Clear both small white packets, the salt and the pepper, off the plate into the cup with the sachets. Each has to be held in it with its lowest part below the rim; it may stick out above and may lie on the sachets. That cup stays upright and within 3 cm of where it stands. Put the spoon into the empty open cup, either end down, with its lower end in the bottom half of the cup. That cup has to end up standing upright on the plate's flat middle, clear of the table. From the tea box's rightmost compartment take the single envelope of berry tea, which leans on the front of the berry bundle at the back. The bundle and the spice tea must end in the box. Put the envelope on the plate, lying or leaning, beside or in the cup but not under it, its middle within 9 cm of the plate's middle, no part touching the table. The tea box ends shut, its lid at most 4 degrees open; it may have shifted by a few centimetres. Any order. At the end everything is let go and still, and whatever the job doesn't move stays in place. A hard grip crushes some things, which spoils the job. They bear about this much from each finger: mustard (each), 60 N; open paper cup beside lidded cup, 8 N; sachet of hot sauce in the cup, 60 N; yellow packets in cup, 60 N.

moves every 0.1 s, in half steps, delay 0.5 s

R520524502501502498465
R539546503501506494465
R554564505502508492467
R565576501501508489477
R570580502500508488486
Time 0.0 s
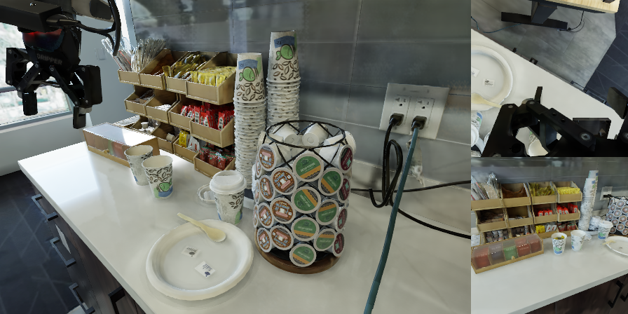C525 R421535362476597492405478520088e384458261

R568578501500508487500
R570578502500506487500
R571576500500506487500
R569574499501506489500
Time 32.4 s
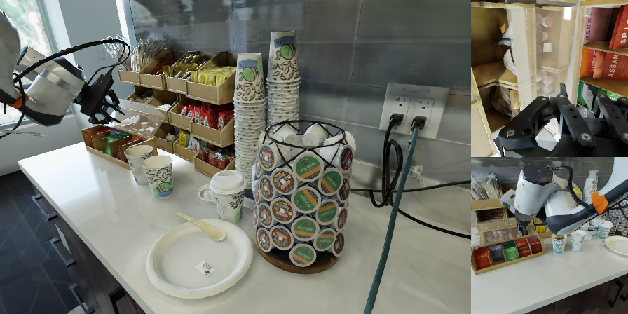C525 R391565498533566567457574448030e384492345

R504514497496494500500
R505512503496494500500
R506512506496496500500
R507514508496496498500
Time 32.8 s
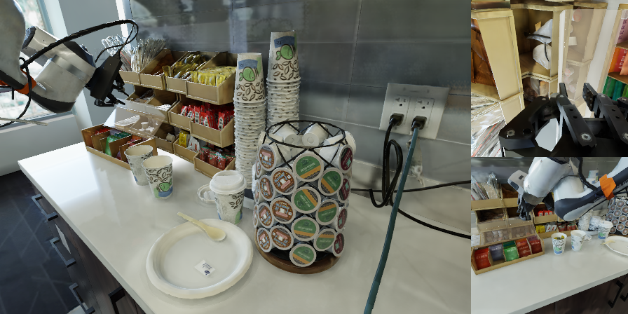C525 R397553499528561574460577451030e388487342

R509516509
R505520507496496498500
R503522504496496500500
R499524502496496500500
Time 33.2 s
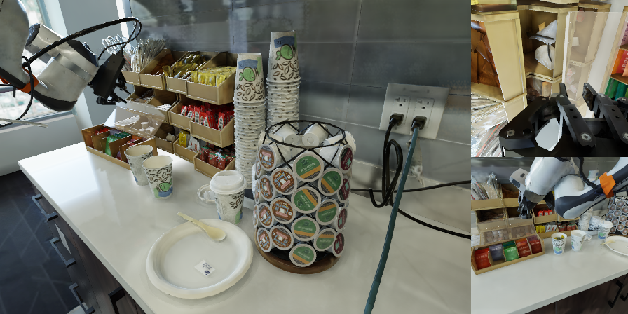C525 R398552500527562574460577451030e390488342

R498524499496496500500
R498524499496496500500
R497524496494496499500
R499522497
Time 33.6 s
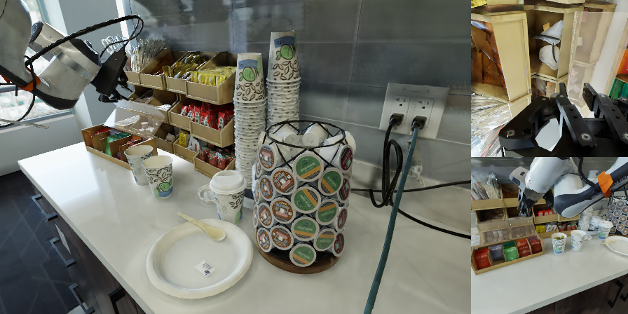C525 R399551501527561575460578451030e390488342

R499514497
R501506498
hold
hold
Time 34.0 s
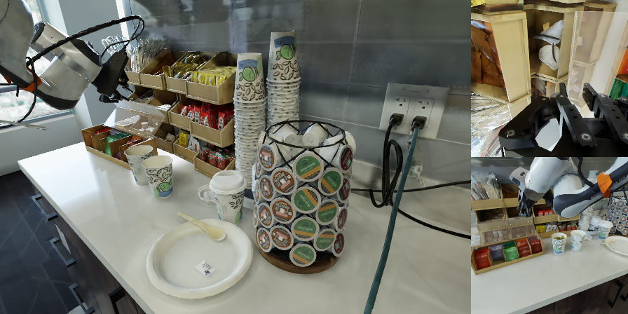C525 R399552501526562574461577450030e391489343

hold
hold
hold
hold
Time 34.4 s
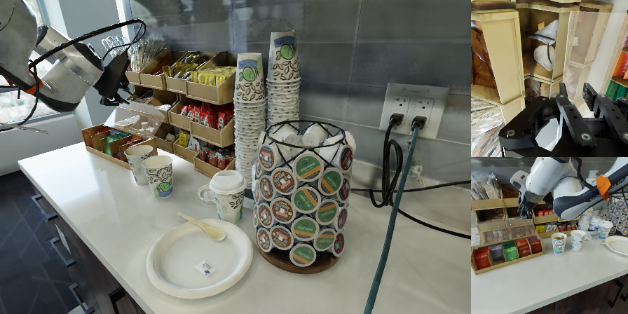C525 R399554501525563574461576448030e392490343

R507510517493498510500
R513522534485496519500
R521528553481492526500
R525532564481492526500
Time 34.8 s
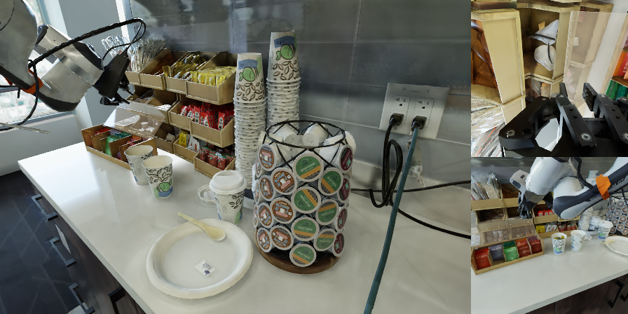C525 R399554501525563574461576448030e392490343

R523528558486492522500
R515530556494496515500
R505530549501498507500
R500528541
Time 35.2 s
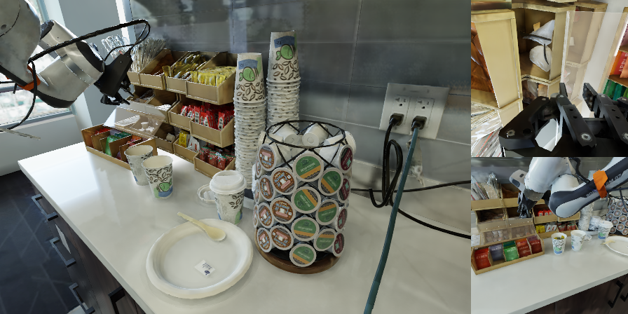C525 R400555503520570569457569442030e395493345

R497524535
R496516528
R496510525
R497510523
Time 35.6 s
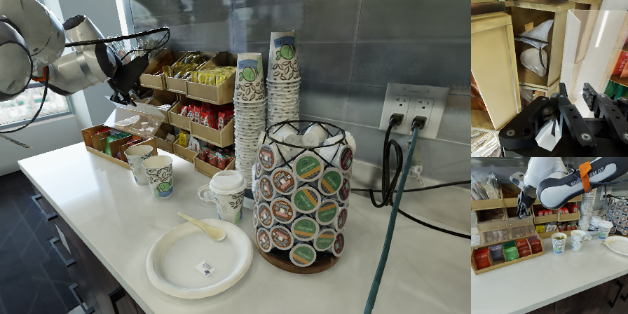C525 R403559509511576564452561437030e399503350

R497510523
R497512523
R494510519
R494506515
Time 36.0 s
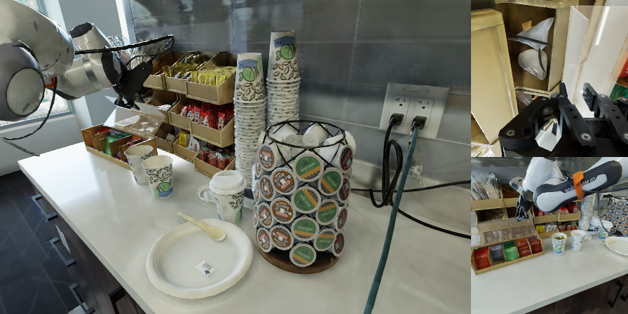C525 R404563512511576565452561437030e399510353

R493502512
R493498508
R493498508
R492498507
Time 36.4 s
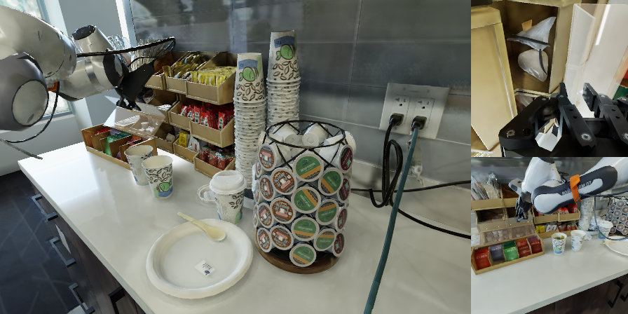C525 R404565514511576565452561437030e398514354

R493500505
R495502504
hold
R504500500
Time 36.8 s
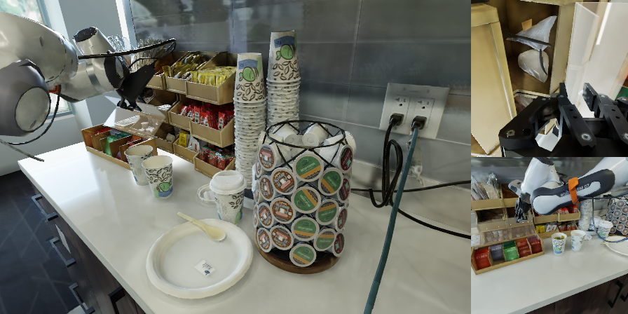C525 R404565515511575565452561437030e397516355

R507500499
R505498498
hold
hold
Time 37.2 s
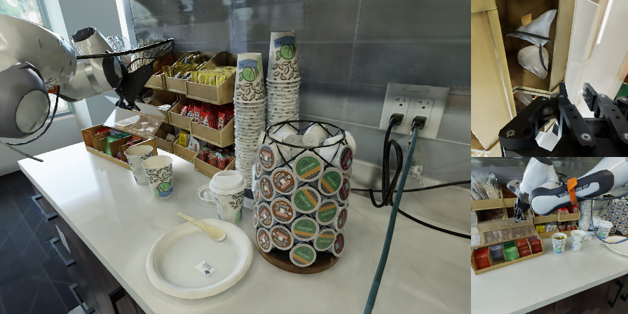C525 R403565516510575565452561437030e397517356

hold
hold
hold
hold
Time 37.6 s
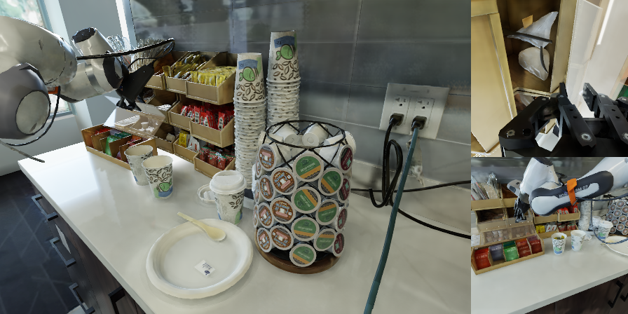C525 R404565516511575565452562437030e397517356

R499498497500500500470
R499498497500500500470
R499498497500500500472
R499498497500500500482
R492494489509500491491
R485490481520500484500
R478488470530500478500
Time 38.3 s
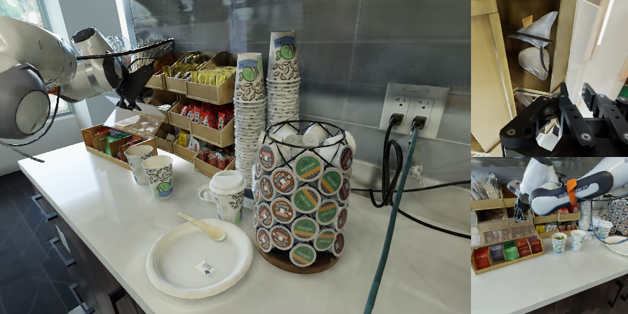C525 R403565516511575565452562437018e396517356

R475488459532502474500
R473490449531502476496
R472492444531500476496
R474490447521500486496
